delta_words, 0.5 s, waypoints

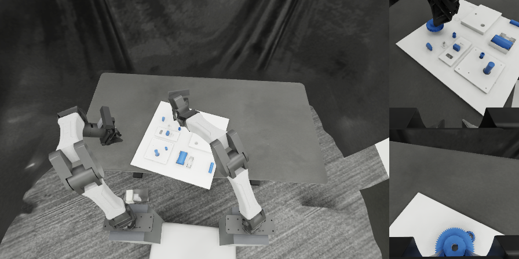R -62 908 594, -15 64 75, 98 0 19, 29. L -326 855 432, 71 65 28, 37 -1 -93, 26. Camera 961, 1 87 49, 100 -1 0

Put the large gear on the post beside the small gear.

R right 19 up 32 near 18 tipnear 5 ccw 3 tipright 2 close 29 L close 1
